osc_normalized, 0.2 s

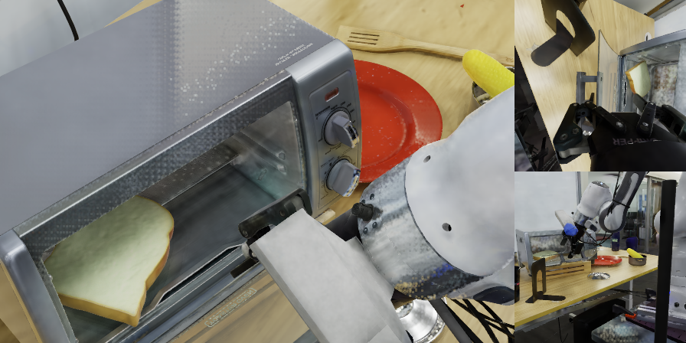R 448 201 157, 55 12 -83, 83 -18 52, 88. Camera 259 504 668, 40 -60 -69, -83 -56 0

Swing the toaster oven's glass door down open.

[-0.030, 0.003, -0.019, 0.001, -0.002, 0.008, -1.00]
